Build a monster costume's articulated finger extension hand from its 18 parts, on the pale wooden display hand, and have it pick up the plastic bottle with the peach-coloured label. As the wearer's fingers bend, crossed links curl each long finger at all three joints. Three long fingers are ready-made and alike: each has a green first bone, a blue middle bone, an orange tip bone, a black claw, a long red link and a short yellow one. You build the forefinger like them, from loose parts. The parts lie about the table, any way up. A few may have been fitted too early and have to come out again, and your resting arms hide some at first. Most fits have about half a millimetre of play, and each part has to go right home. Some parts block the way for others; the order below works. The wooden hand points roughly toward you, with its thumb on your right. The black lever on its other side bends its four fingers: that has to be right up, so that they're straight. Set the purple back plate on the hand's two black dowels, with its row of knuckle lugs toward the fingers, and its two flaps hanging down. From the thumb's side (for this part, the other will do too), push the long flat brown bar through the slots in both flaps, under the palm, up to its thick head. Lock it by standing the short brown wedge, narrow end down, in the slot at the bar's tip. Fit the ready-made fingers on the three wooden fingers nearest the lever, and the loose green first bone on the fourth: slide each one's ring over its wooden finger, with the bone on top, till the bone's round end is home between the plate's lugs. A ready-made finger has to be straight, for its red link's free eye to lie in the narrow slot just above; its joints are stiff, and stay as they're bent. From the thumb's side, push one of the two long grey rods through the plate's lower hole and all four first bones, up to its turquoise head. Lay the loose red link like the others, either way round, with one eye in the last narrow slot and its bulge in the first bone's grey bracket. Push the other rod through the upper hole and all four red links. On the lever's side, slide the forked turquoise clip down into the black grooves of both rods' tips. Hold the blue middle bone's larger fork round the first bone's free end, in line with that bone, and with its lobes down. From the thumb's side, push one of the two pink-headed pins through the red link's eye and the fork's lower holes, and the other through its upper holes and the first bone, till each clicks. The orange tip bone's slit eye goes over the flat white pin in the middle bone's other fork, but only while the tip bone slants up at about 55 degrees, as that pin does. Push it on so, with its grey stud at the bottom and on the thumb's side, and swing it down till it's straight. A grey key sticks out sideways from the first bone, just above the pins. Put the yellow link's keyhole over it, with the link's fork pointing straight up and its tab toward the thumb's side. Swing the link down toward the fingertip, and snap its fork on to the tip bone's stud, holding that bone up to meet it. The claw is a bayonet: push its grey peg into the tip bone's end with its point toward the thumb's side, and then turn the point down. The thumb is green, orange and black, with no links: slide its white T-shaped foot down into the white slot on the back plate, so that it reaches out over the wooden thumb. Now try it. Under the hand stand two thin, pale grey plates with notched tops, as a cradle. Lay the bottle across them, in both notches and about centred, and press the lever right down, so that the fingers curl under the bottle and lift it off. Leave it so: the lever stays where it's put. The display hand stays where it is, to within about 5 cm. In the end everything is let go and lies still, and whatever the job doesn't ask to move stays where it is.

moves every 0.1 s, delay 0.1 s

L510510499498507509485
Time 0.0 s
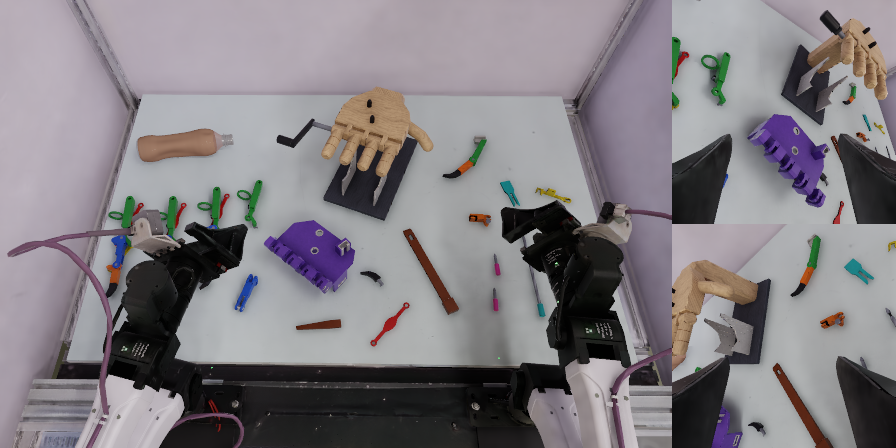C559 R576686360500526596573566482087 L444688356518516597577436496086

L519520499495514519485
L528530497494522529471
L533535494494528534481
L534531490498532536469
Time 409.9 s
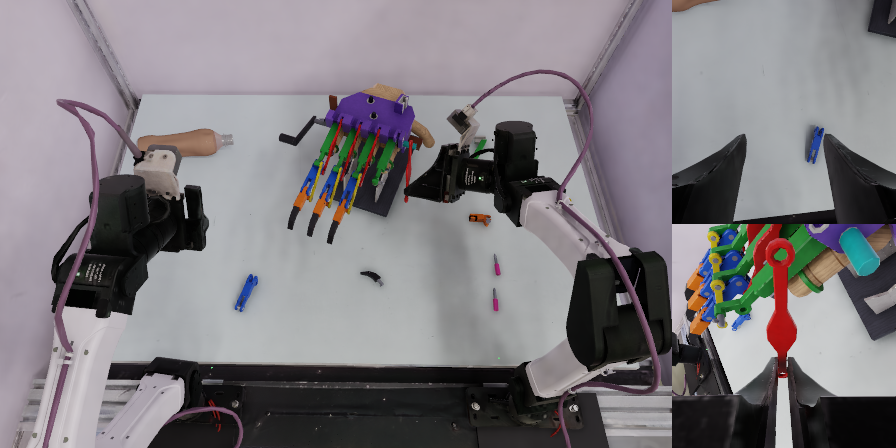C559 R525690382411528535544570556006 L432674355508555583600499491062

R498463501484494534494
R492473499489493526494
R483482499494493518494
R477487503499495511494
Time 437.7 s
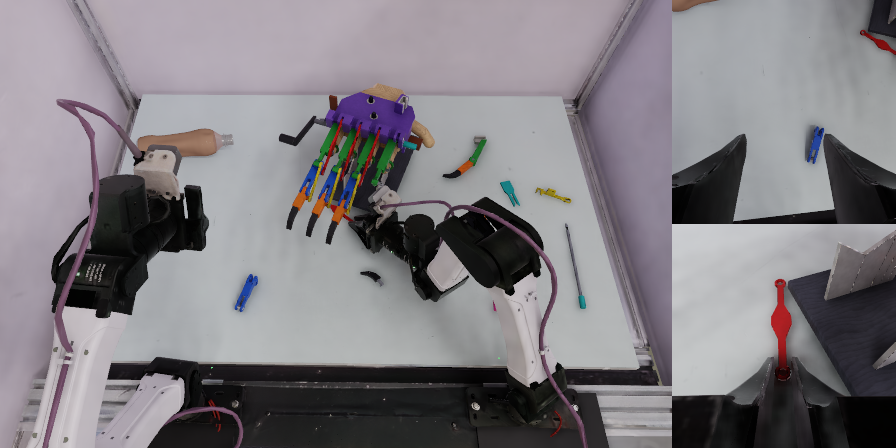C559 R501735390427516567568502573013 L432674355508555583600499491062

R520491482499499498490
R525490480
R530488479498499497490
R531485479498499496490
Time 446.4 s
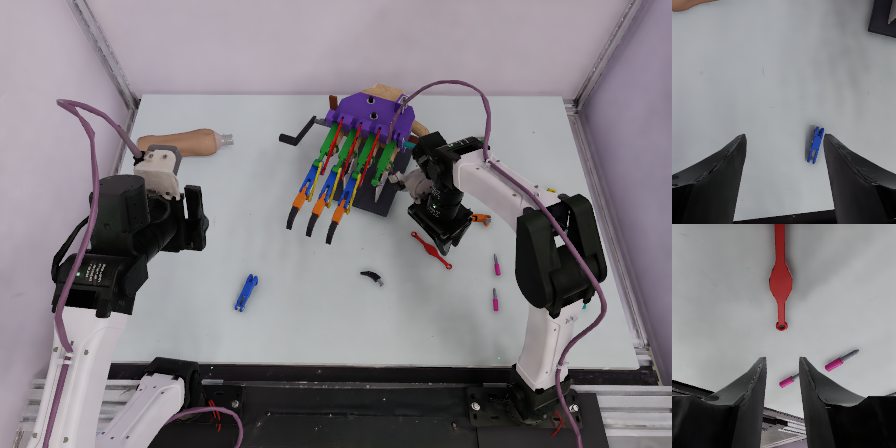C559 R548725368500600498578501563025 L432674355508555583600499491062

R499522500
R500527497
R500528497
R500529496497500499500
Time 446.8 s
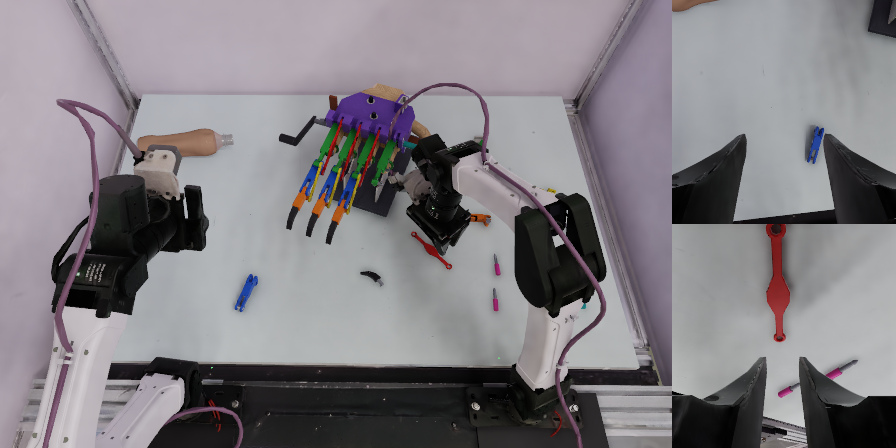C559 R547728369499600500578500563025 L432674355508555583600499491062

R501525495497500498500
R501522495497500499500
R501520495497500499500
R501521494497500498500
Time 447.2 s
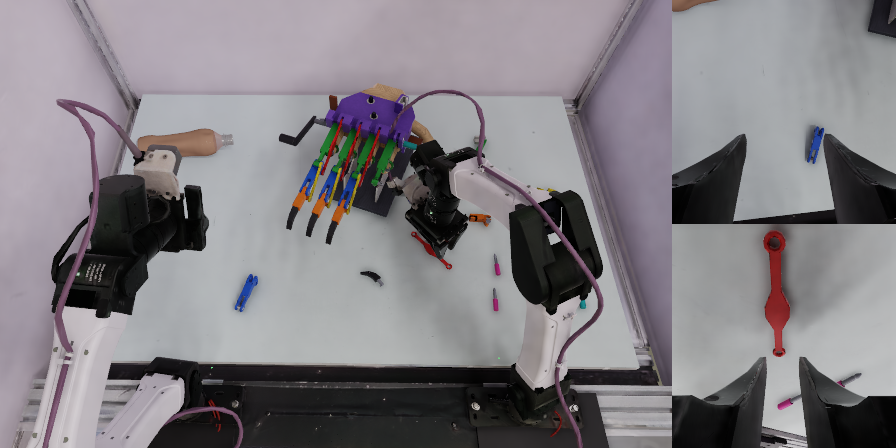C559 R547733369499600500578500563025 L432674355508555583600499491062

R501521493496500498500
R502521493496500498500
R501521493496500498500
R502519492496500498500
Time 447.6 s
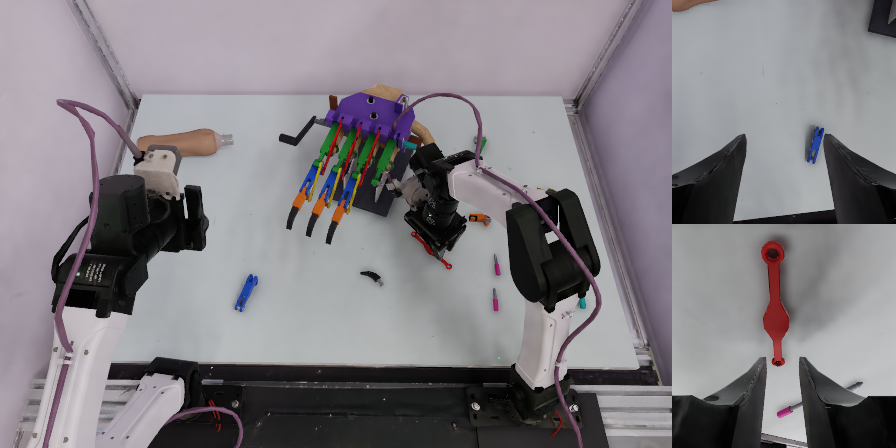C559 R547735370499600501578500563025 L432674355508555583600499491062

R502517492496500498500
R502514491496500498500
R502513492496500498500
R502512491496500498500
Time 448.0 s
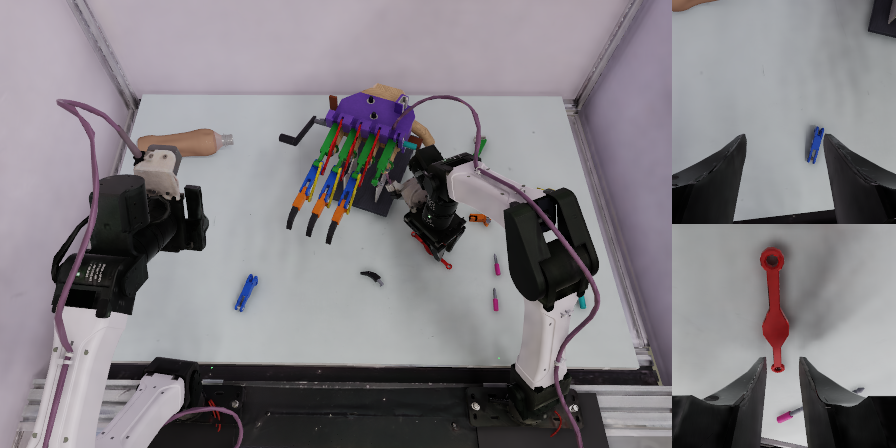C559 R547736370499600501578500563025 L432674355508555583600499491062

R502512491496500498500
R502511491496500498500
R501507494
R499502498
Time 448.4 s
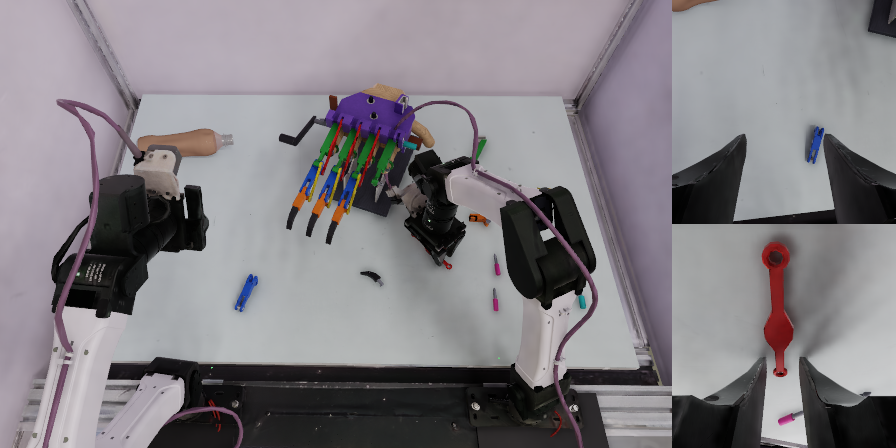C559 R548739368500600497578501563025 L432674355508555583600499491062

hold
hold
hold
R499500501
R500502501
R500502501
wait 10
R500502501500500500475
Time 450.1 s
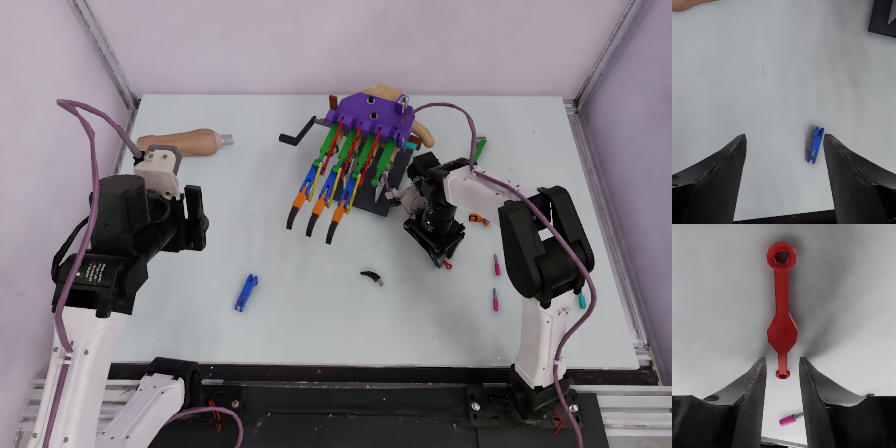C559 R547740368501600497578501563025 L432674355508555583600499491062

R500502501500500500475
R499501499500500501485
R498501498499500501494
R498501498499500501494
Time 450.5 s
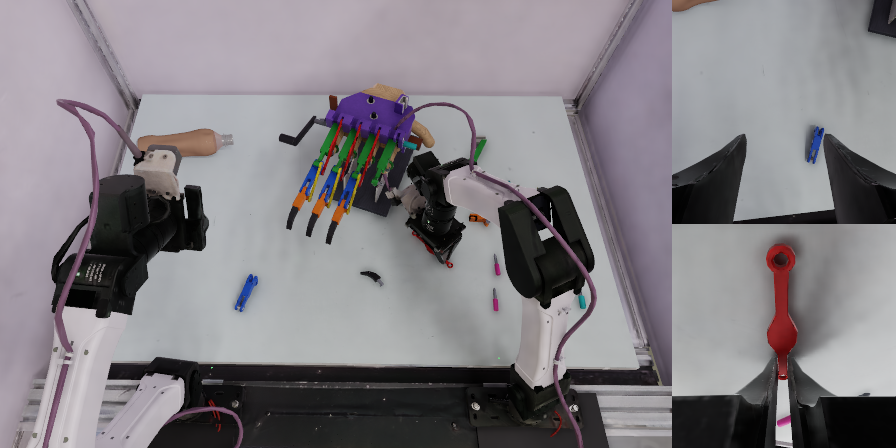C559 R548740368502600498578500563006 L432674355508555583600499491062

R498501498499500501494
R498501498
R498502498
R498501498
R498501498
R498501498
R498502498
R498501498
R498502497
R498490497
R498479497
R499470497
R498462498
R498464499
R498468499
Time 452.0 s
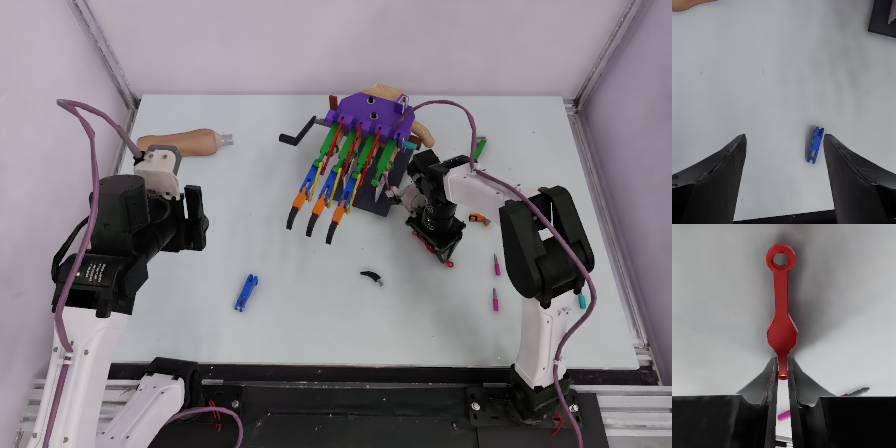C559 R548738368502600497578500563006 L432674355508555583600499491062

R499474497
R499475497
R498475499
R498475500502500502494
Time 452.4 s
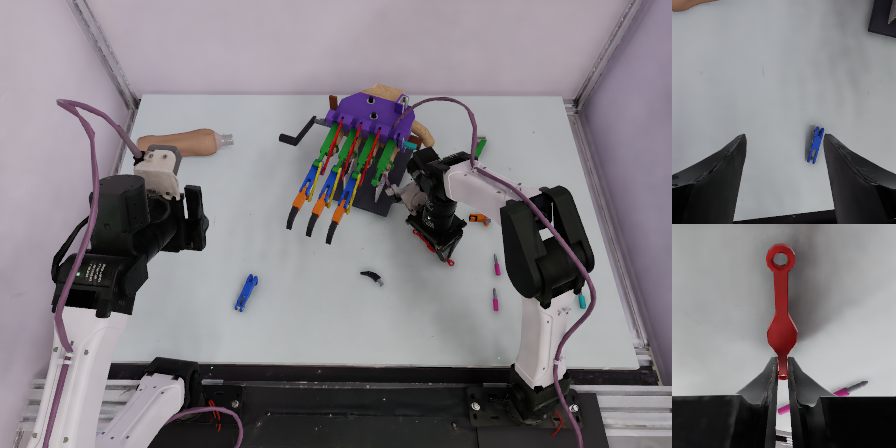C559 R548737368503600496578501563006 L432674355508555583600499491062

R498477500502500502494
R499483500
R500493498
R501501497
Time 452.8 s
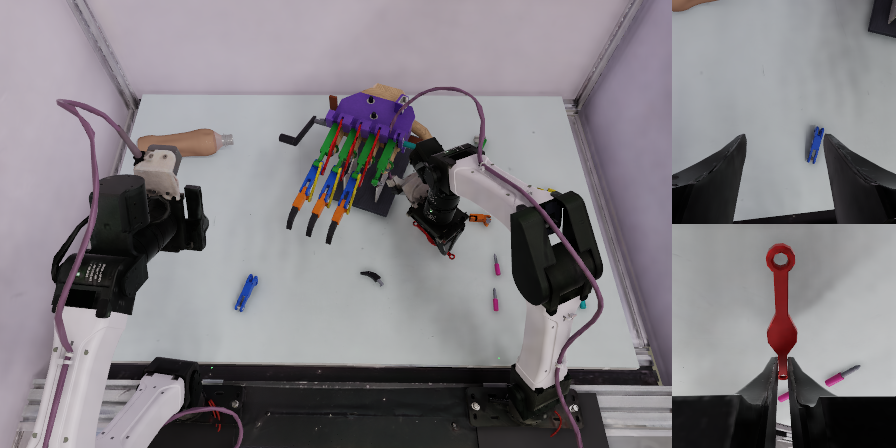C559 R547730369500600499578500563006 L432674355508555583600499491062

R501504498
R500505500
R500505500
R500504501
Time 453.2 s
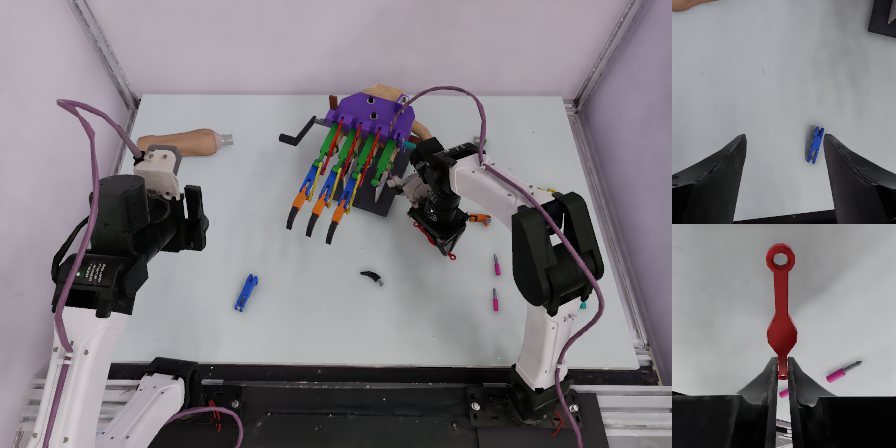C559 R547729368501600498578501563006 L432674355508555583600499491062

R500504501
R500504501
R500504501
R500504501
R500504501
R500503500
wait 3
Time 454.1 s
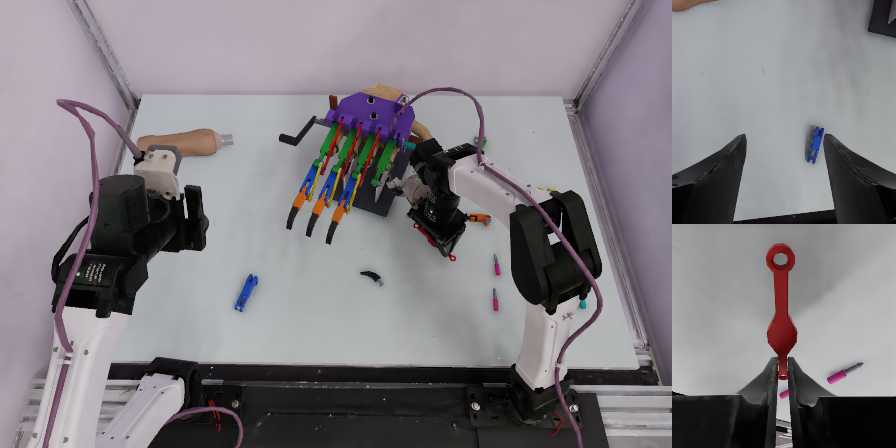C559 R547730368501600497578501563006 L432674355508555583600499491062

R507494492501502502494
R514488483502503503494
R504482487507512513494
R490473496514520522494
R473466511519526532494
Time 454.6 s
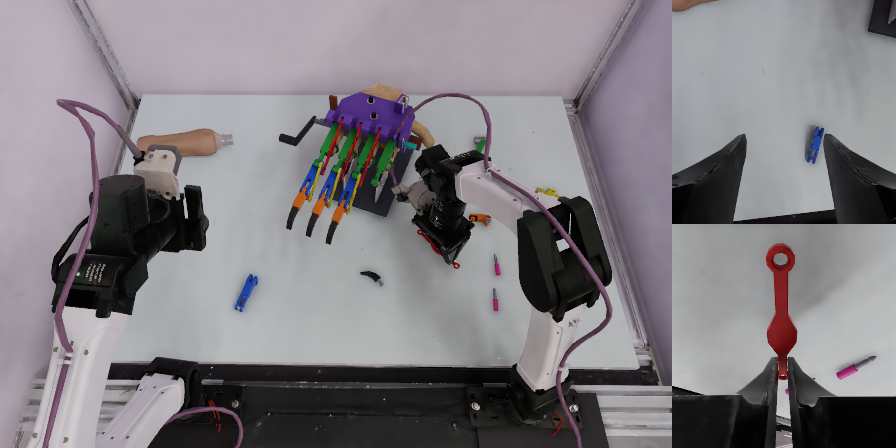C559 R549729363497600498580504560006 L432674355508555583600499491062

R462464518520528537494
R457458518518527542494
R456453518516526545494
R457443517515523549494
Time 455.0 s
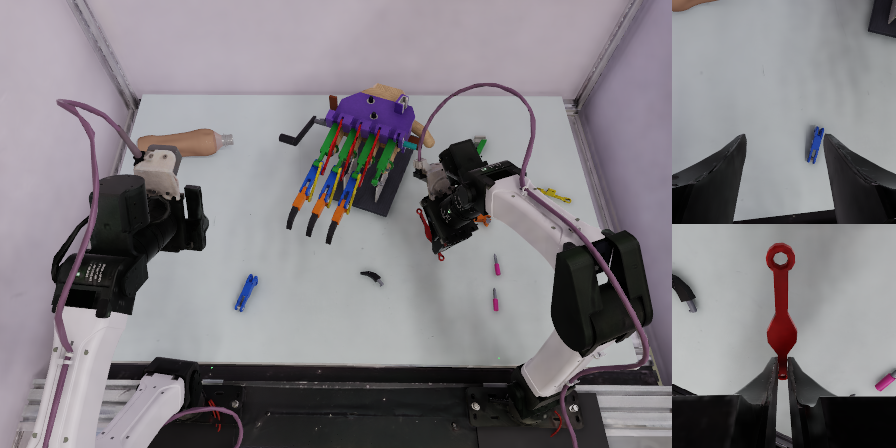C559 R540720366468593519589522539006 L432674355508555583600499491062

R458434518514520551494
R460426518513514553494
R462421517513510555494
R468421518512502554494
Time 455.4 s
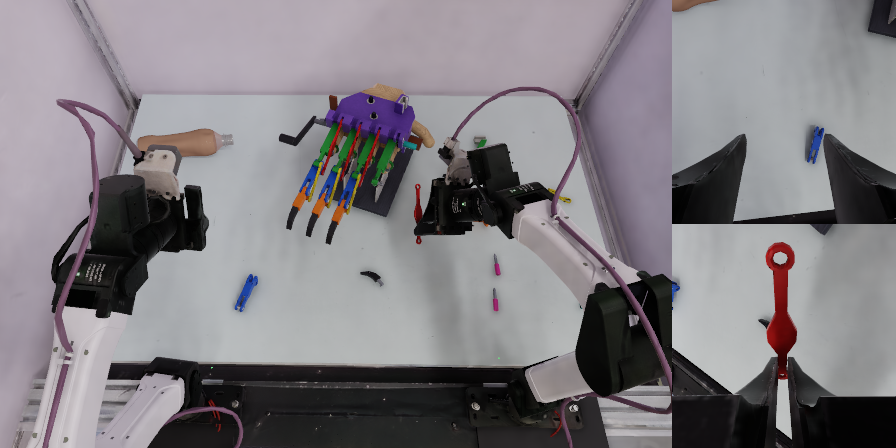C559 R531705370438569539579557525006 L432674355508555583600499491062

R474421517512496553494
R483431522513490547494
R491444523514486541494
R499466520513481533494
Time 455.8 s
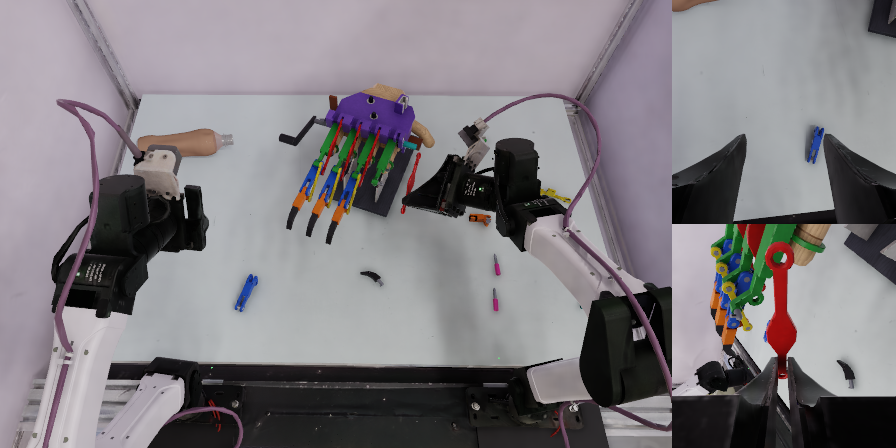C559 R525687376416530544545585528006 L432674355508555583600499491062

R505480514512479527494
R495485511513483518494
R483487510513487511494
R474486508513492506494
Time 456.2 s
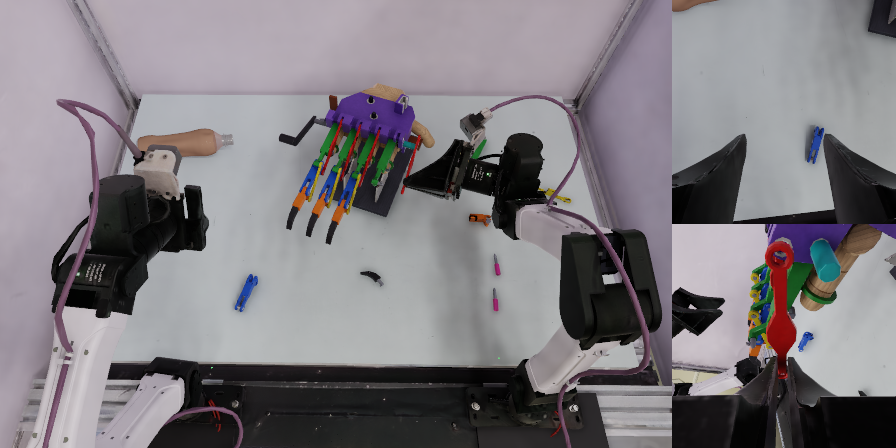C559 R525687384406507534519593533006 L432674355508555583600499491062

R469485509513495504494
R479485507511498502494
R490486507510500502494
R495485505509500501494
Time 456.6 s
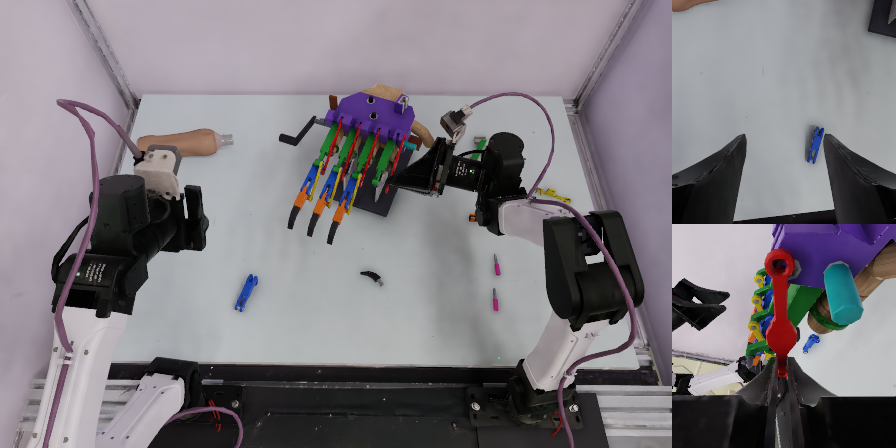C559 R518687386404503527513592537007 L432674355508555583600499491062

R495486504509501501494
R495486504508501501494
R495486504508501501494
R496487504508500501494
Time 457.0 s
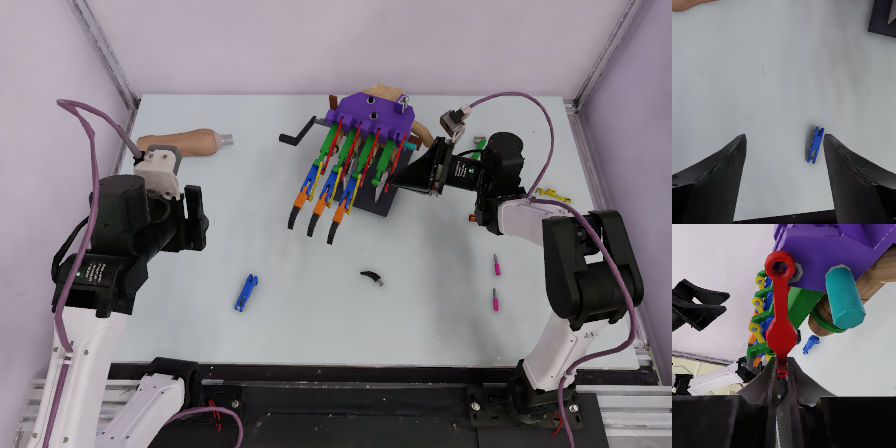C559 R518687386404503528513592537006 L432674355508555583600499491062

R497488503508500501494
R499493502505500501494
R502501501
R505505502
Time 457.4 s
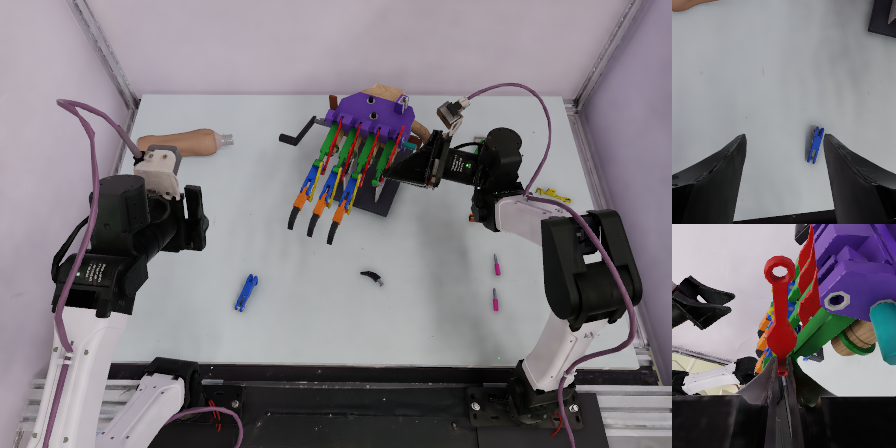C559 R516682386404499526511588546007 L432674355508555583600499491062

R504506501497502499494
R504506501497502499494
R503506500497501499494
R502506499
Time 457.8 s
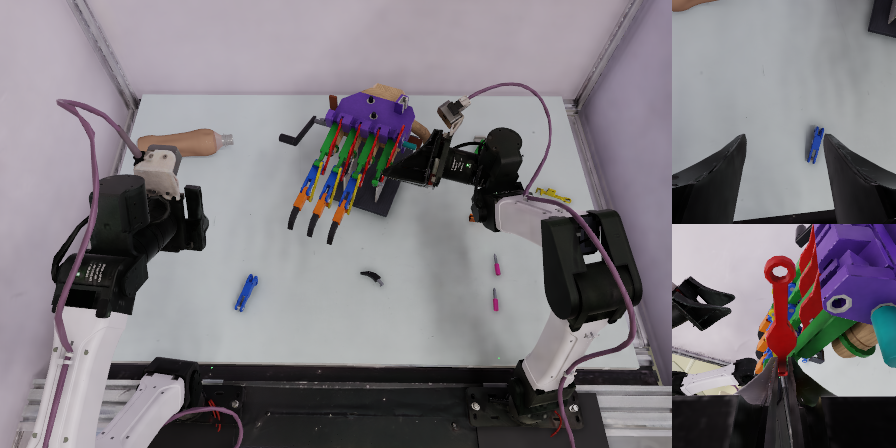C559 R516682387404499527512588546007 L432674355508555583600499491062

R502506499
R502505499
R502504499
R502503499
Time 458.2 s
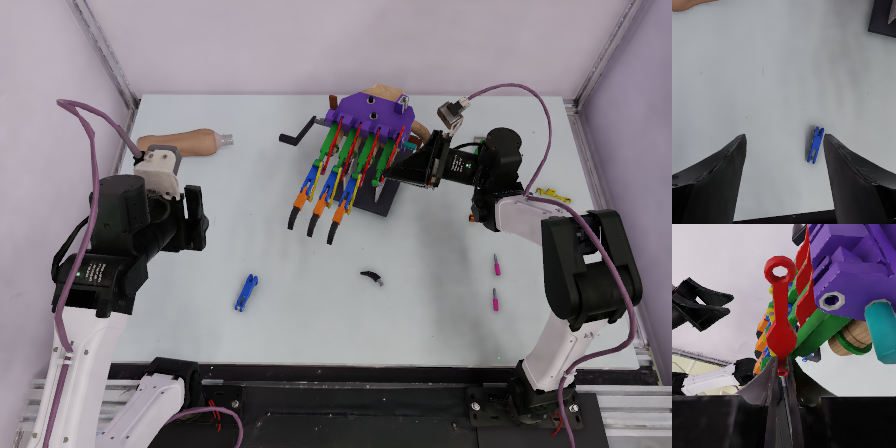C559 R516683387404500527512589544007 L432674355508555583600499491062

R501502499
hold
hold
hold
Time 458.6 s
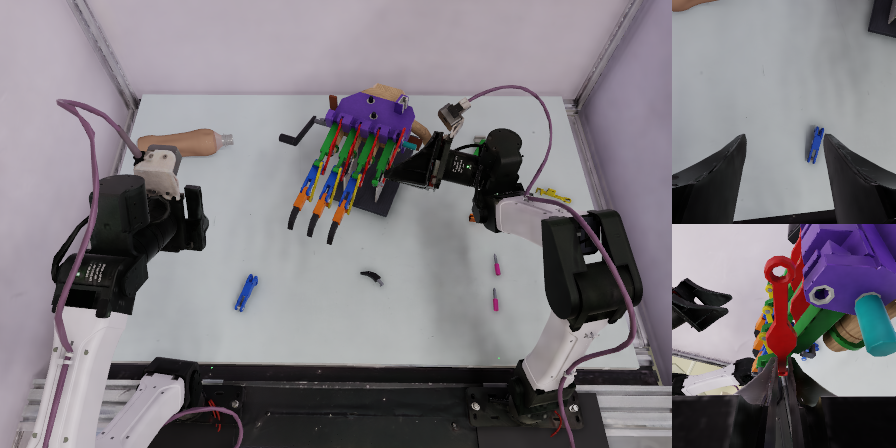C559 R516684387404500528513589543007 L432674355508555583600499491062

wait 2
R499496498499497499494
R499494498497495498494
R498492498495493498494
R498486499495492498494
R498488499498494499494
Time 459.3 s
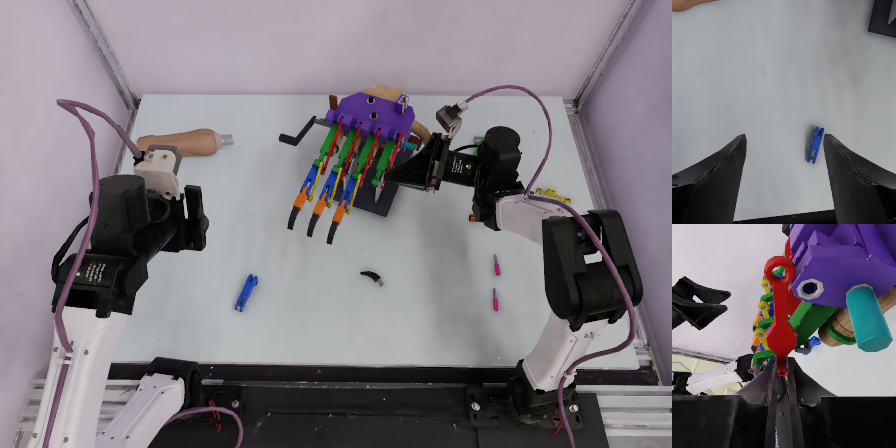C559 R516685386403503525513591539007 L432674355508555583600499491062

R499495499499495499494
R499499499500497500494
R499498499
R499497500
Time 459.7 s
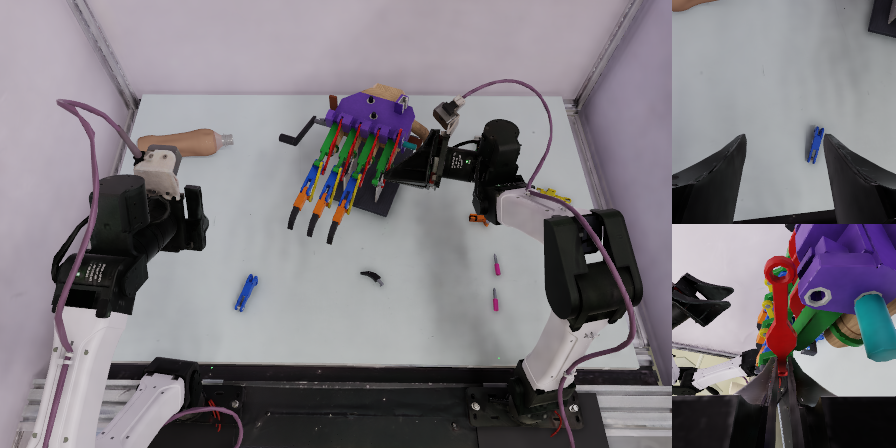C559 R516684386403505522513592537007 L432674355508555583600499491062

R499497500
R499497500
R499497500
R499497501
R499497501
R499497502
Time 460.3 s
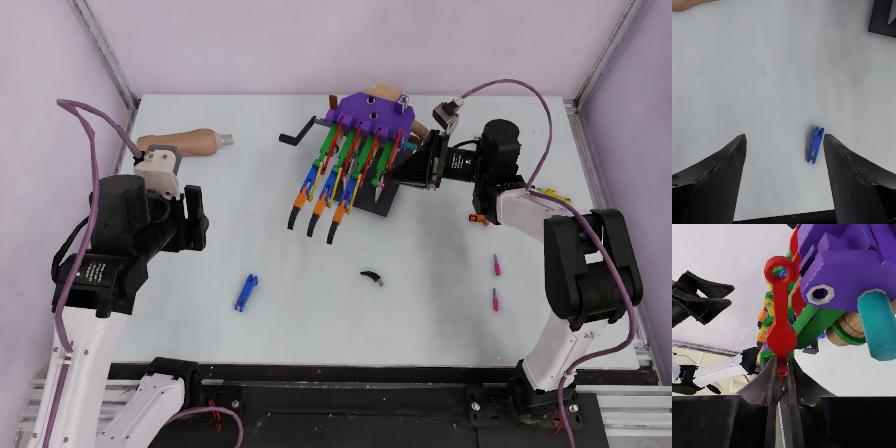C559 R516684386402505521512592537007 L432674355508555583600499491062

R500497502
R500496502
R500497502
R500498501
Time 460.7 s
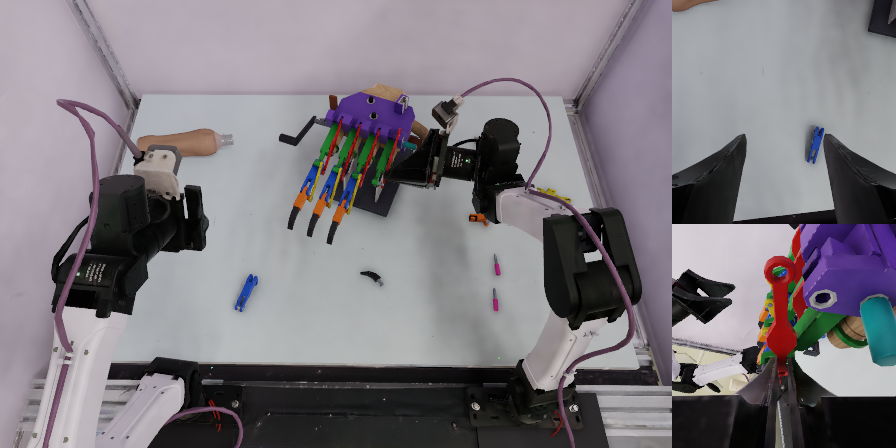C559 R516684386402504520512592539007 L432674355508555583600499491062

hold
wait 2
R500503500497500501494
R501506500494500501494
R501506499494500502494
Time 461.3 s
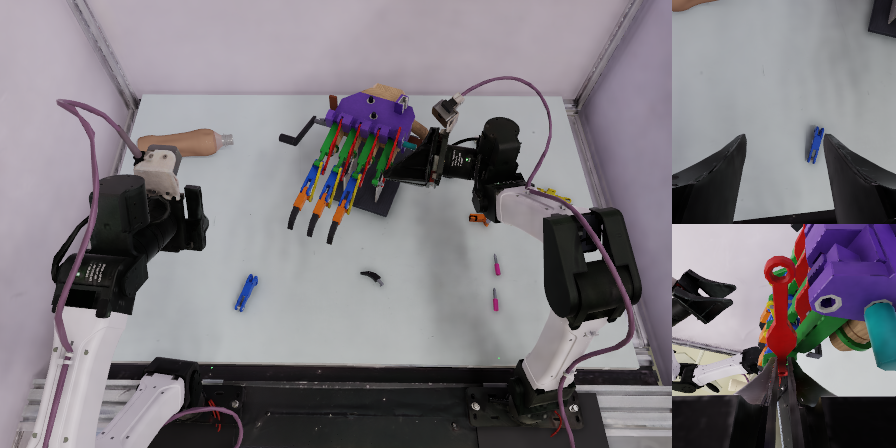C559 R516683386402504520512591539007 L432674355508555583600499491062

R501506498494500501494
R500504497495500501494
R500504497495500501494
R499505497495500501494
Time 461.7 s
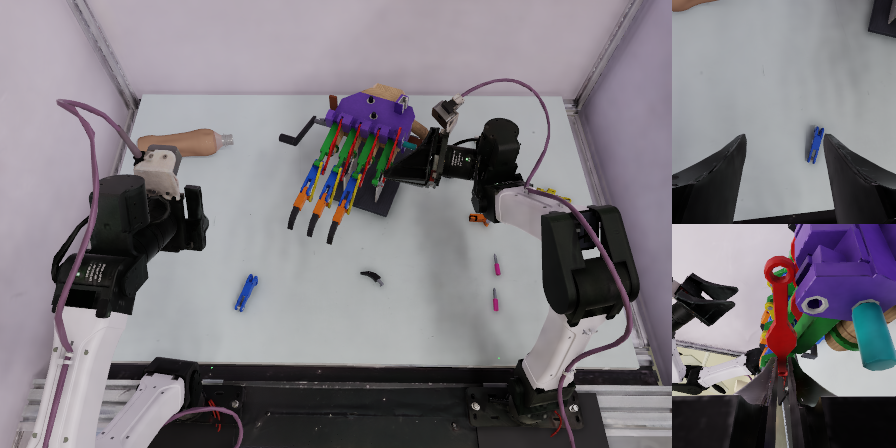C559 R516684387402503521510593536007 L432674355508555583600499491062

R498506497495500501494
R498506497495500501494
R497507497495500501494
R497507496495500500494
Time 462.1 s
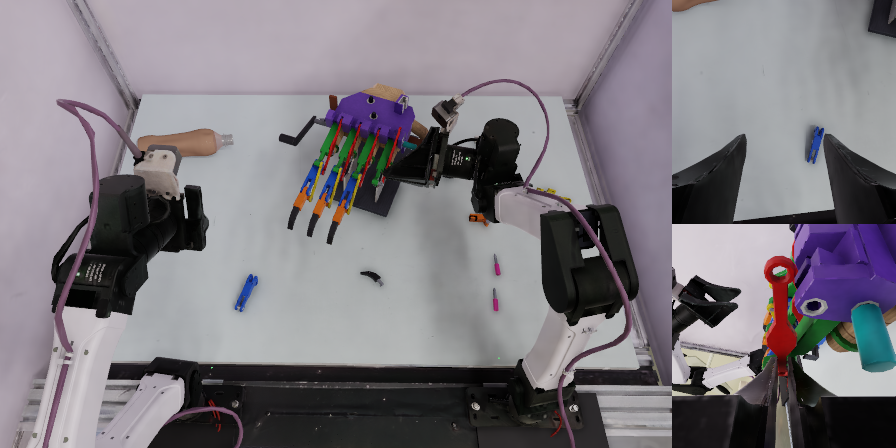C559 R516683387402502521509594534007 L432674355508555583600499491062

R497507496495500500494
R498507496495500500494
R499508497494500501494
R500508496494500501494
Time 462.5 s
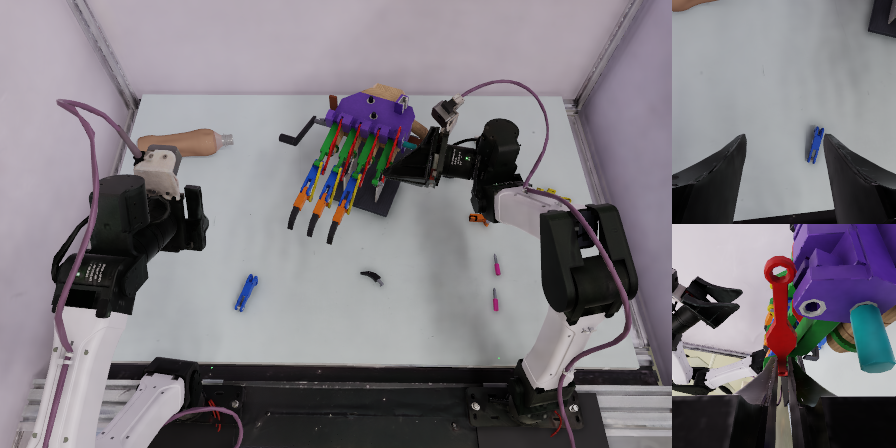C559 R516683387402502521509594533007 L432674355508555583600499491062

R500508496494500501494
R500508495495500500494
R501507495496500500494
R500508495496500500494
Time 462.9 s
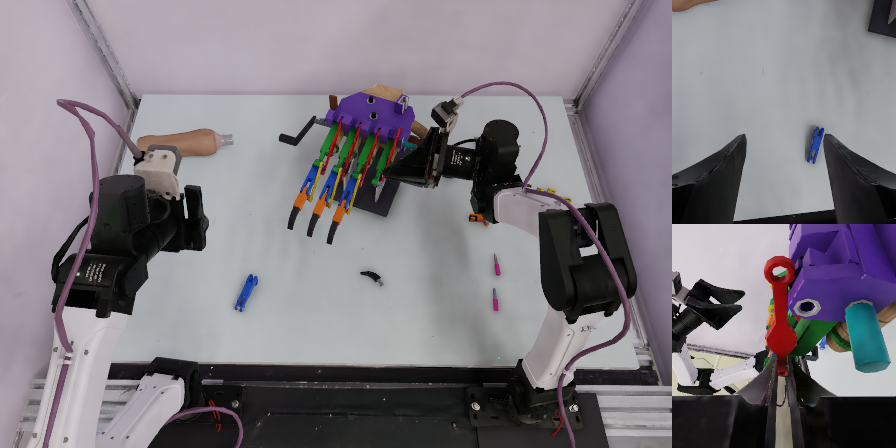C559 R516683387402501521508595531007 L432674355508555583600499491062

R499508495496500500494
R499507495497500499494
R499506496
R500506497497500499494
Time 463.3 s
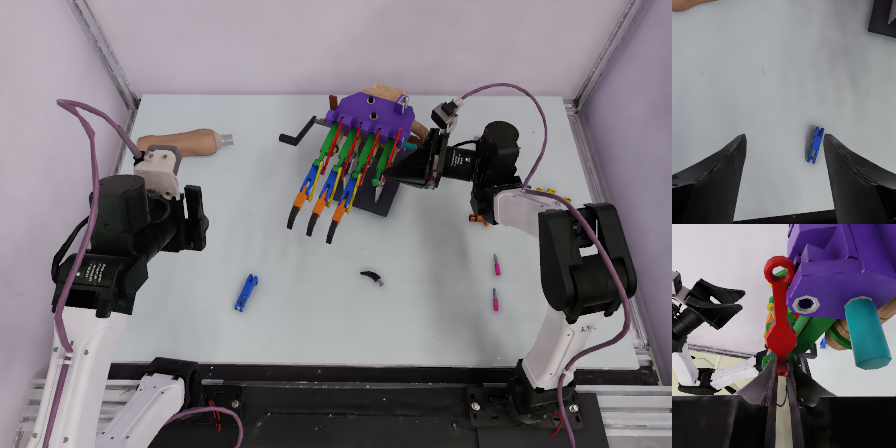C559 R516684387402501521508595530007 L432674355508555583600499491062

R500506497497500499494
R500506497
R500506497
R500506497
R500504498
R500503498
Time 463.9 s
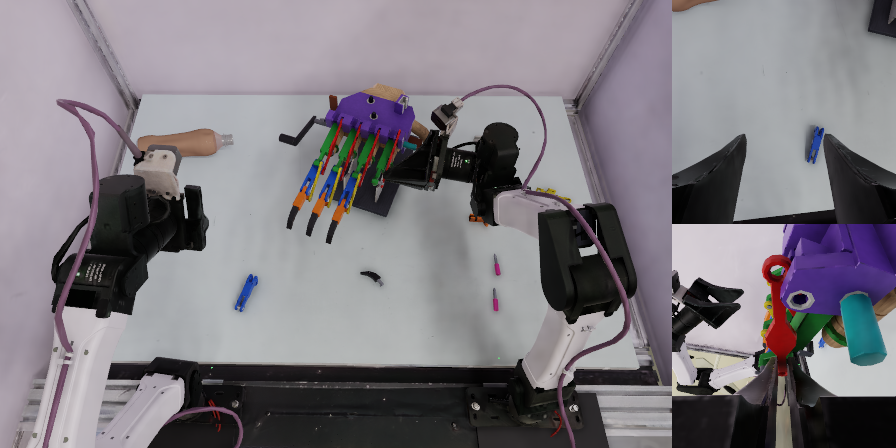C559 R516685386402502521508595530006 L432674355508555583600499491062

R500502499497500500494
hold
R500497502
R500497501
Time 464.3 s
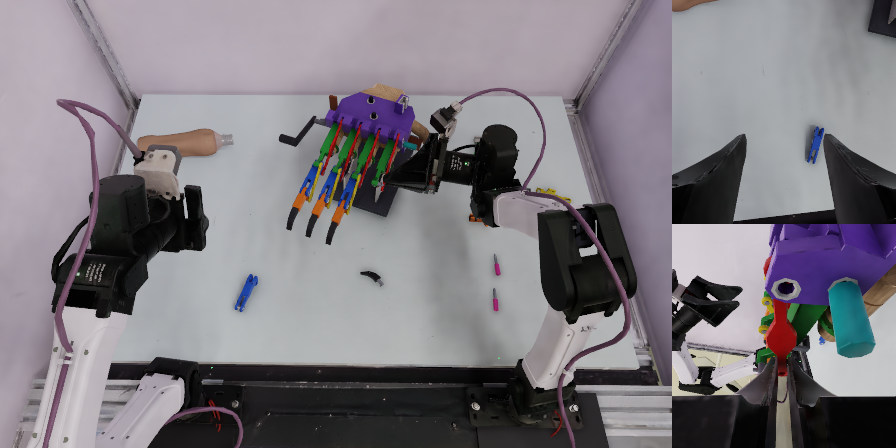C559 R516686385402503520508596528006 L432674355508555583600499491062

R500497502
R500497502
R500497502
R500497502
R500498501
R500498502
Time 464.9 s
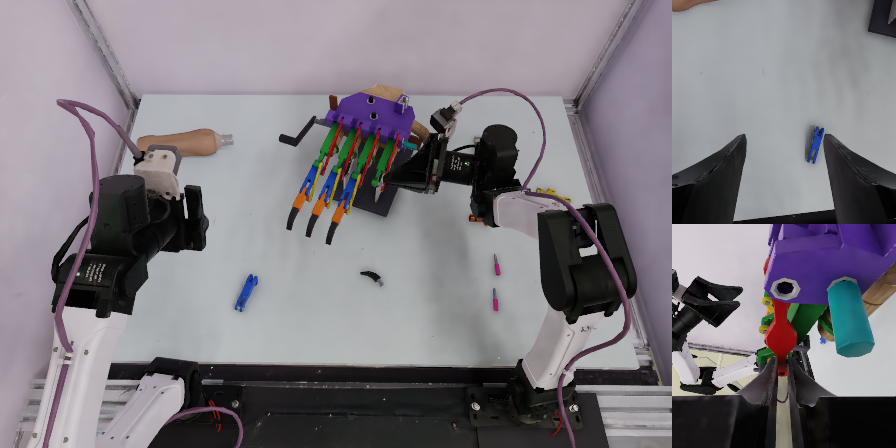C559 R516686385402503520508596527006 L432674355508555583600499491062

R500498502
R500498502
R500498502
R500498502
R500498501
R500498501
R499496502501502500495
R498495502499503501495
R497496502500506501495
R496496503501508500495
R496498503504507499494
R498500503506505499495
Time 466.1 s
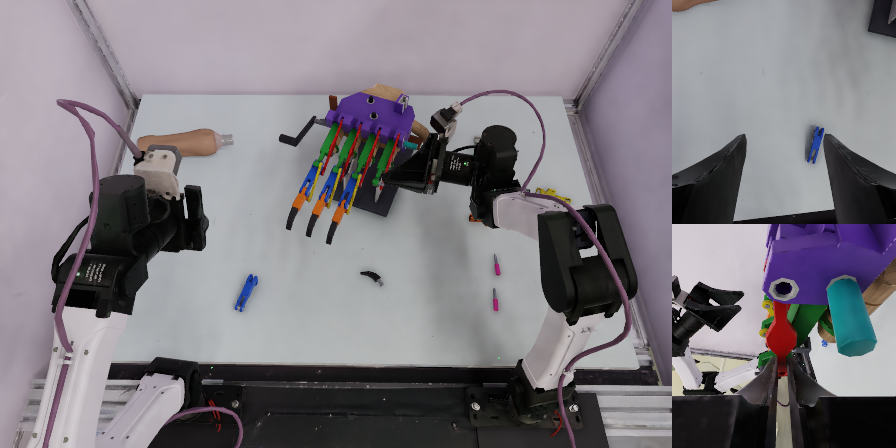C559 R515686386403503522509596525006 L432674355508555583600499491062

R499503503507503498494
R500504503509503497494
R500504503508503498494
R499503502507503498494
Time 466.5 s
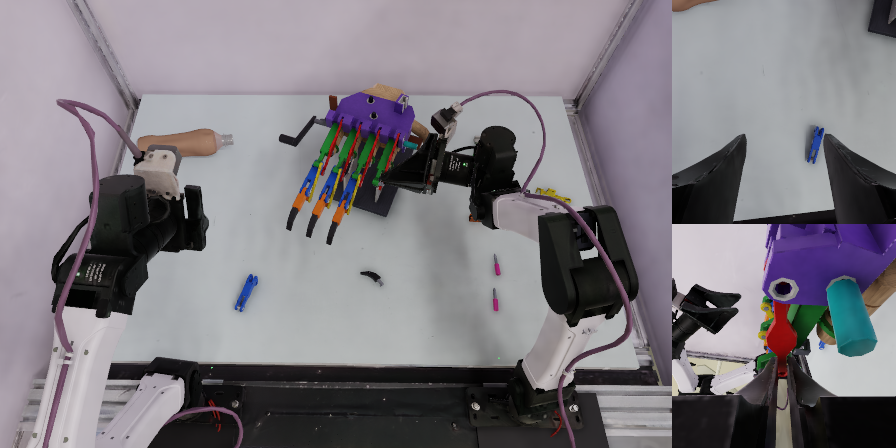C559 R515686386403503524510596527006 L432674355508555583600499491062

R499502502506503499494
R500501502505503499494
R499501502505503499494
R499500502504502499495
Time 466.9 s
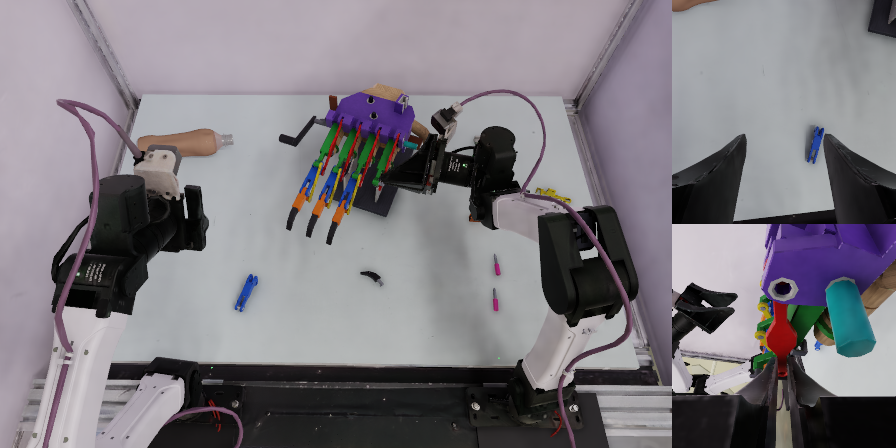C559 R515687386403504524511595529006 L432674355508555583600499491062

R500500501503502500495
hold
hold
R501497500
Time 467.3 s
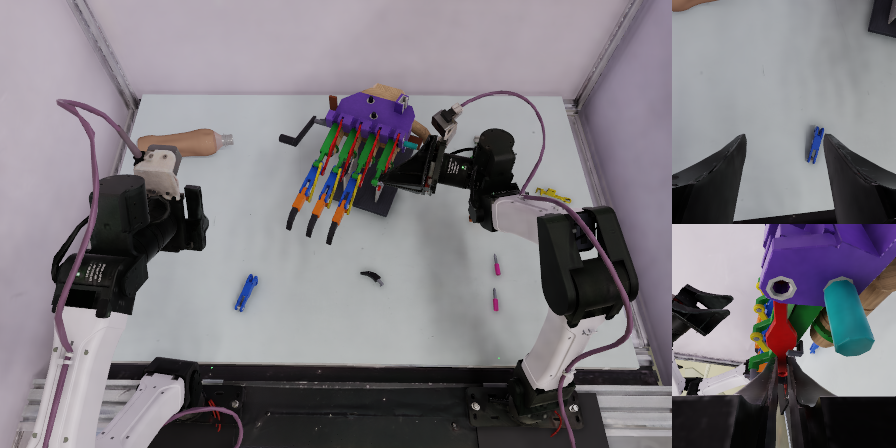C559 R515687387404504526512594531006 L432674355508555583600499491062

R501497500
R501497500
R501497500
R500497500
R500498499
R500498499
R500498499
R500497499
R499498499
R500498499
R500498499
R500498500
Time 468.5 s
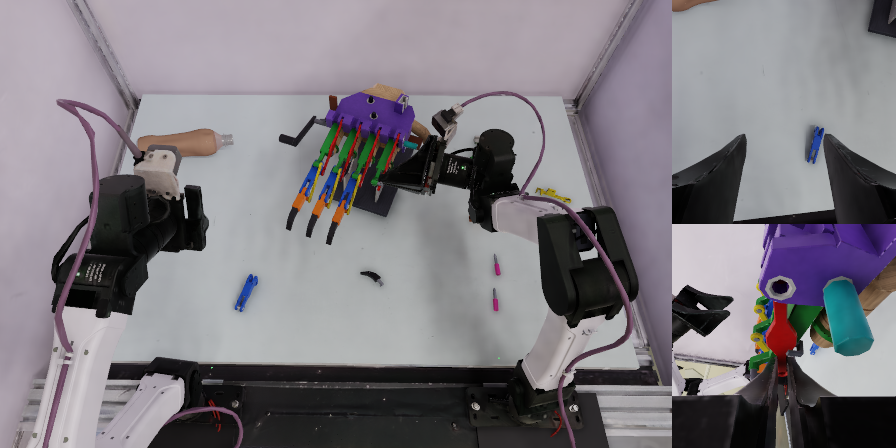C559 R515687387404504527512594531006 L432674355508555583600499491062

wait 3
R500500500502499499494
R500501500504498499494
R501502500506498498494
R501503500507497497494
R500503499506497498494
R500502499504497498494
R500502499503498499494
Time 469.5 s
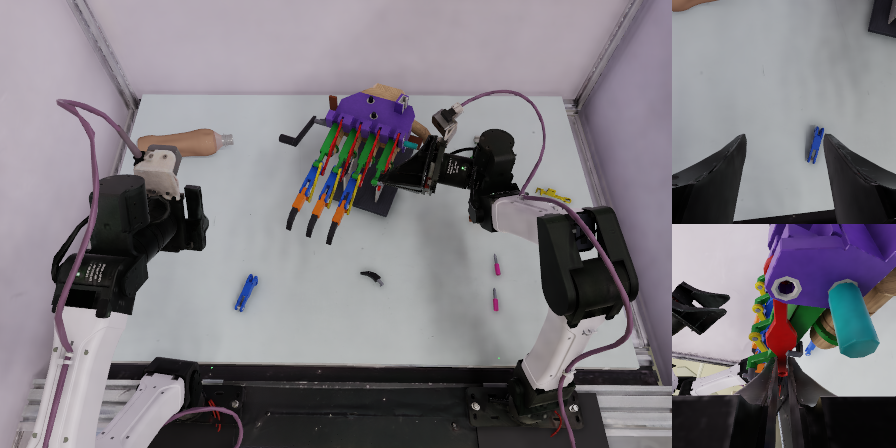C559 R515687387404504526513593535007 L432674355508555583600499491062

R500502499502498499494
hold
hold
hold
